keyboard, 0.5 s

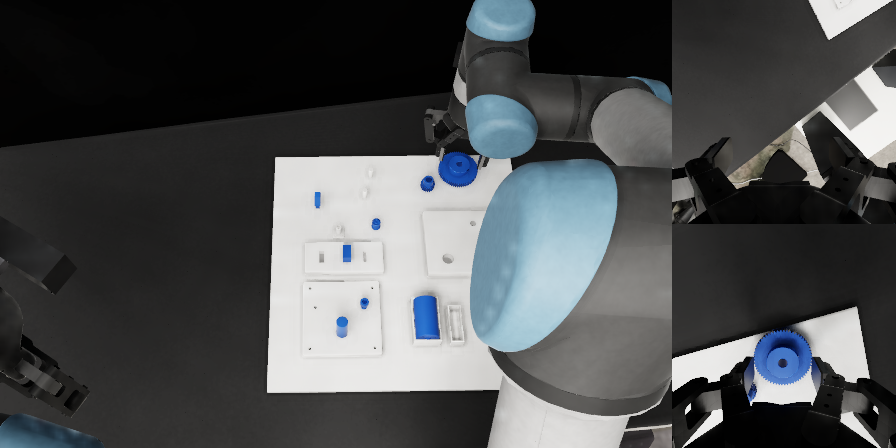R 196 850 584, 0 100 0, 96 0 -26, 52. L -270 584 164, 2 100 1, 86 -1 -50, 85. Camera 900, 0 88 48, 100 0 0

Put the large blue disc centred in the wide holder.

R> f13 s2
